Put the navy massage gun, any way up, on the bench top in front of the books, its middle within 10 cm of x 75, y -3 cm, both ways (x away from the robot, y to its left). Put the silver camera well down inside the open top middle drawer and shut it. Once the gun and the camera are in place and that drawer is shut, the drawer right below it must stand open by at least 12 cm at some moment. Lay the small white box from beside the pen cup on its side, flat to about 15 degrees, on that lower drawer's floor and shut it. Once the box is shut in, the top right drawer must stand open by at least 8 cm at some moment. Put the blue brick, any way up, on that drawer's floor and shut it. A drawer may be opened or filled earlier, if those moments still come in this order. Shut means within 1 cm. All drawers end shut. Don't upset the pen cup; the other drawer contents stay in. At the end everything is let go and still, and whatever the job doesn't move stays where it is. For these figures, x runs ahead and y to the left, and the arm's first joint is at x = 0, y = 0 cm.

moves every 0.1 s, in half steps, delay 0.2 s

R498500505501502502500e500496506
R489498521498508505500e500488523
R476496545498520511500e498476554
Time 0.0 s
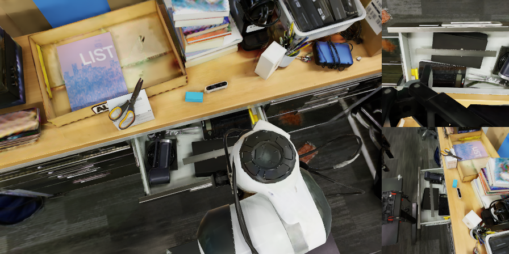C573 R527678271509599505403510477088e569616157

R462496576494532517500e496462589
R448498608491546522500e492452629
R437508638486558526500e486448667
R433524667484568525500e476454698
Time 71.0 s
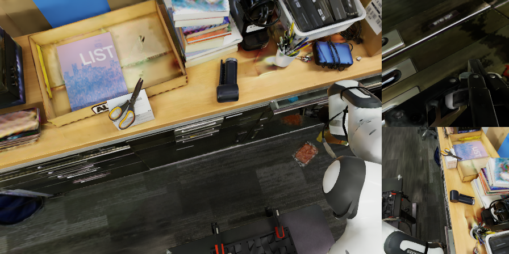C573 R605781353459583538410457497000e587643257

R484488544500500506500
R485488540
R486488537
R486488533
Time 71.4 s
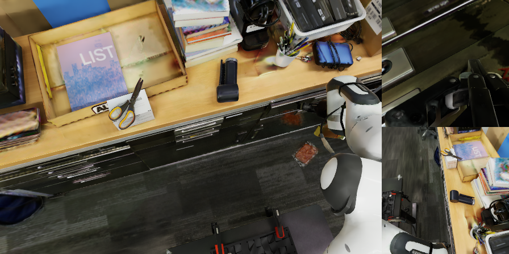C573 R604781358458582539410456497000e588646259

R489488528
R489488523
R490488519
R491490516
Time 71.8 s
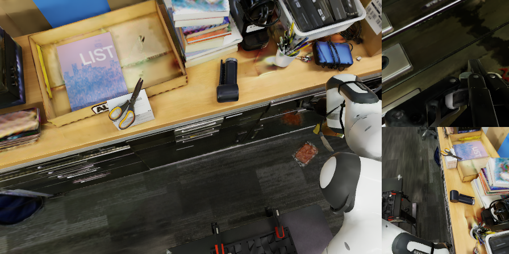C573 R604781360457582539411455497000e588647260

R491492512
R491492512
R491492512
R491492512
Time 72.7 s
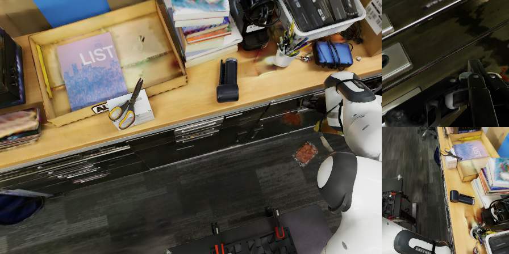C573 R606778356463587532408461499006e584643258

R523426364467502463540
R513444391477502472540
R503464416486502484540
R500486436493502492540
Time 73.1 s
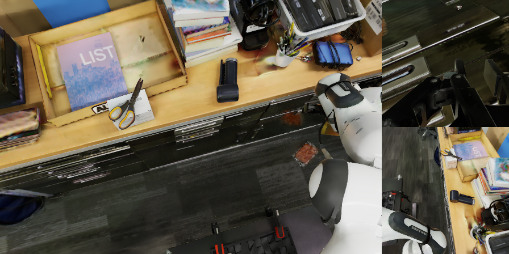C573 R610770346477595520403476503036e578636254

R506498447494502496540
R508502452496502495534
R506500459496500495526
R500498466497500497518
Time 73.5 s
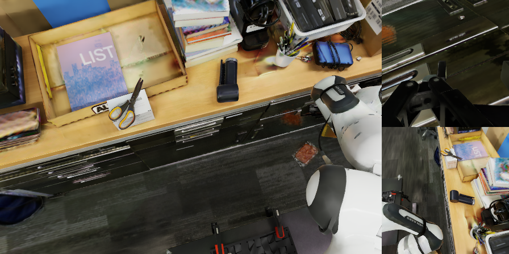C573 R610769342479596518403478504075e575632251

R495498474497500499509
R496498482
R497500491
hold
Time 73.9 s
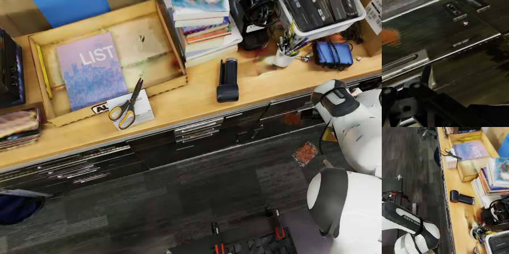C573 R610768338480596517402479505088e575630250

hold
R503502503
R503502503
R501502504
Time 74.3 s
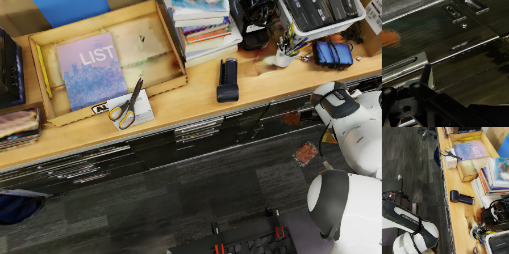C573 R610768338480596517402479505088e574630249

R501502504
R501502504
R501502504
R501502504
R501502504
R501502504
R501502504
R501502504
R501502504
R501502504
R501504504
R501504502
R501504502
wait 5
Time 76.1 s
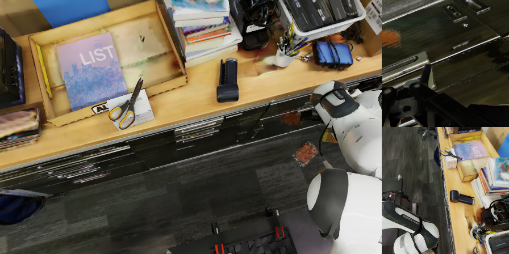C573 R610769338480597517402479505088e575630250

hold
hold
hold
hold
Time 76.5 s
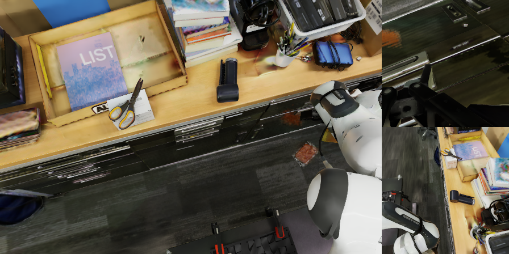C573 R610769338480597517402479505088e575630250

done
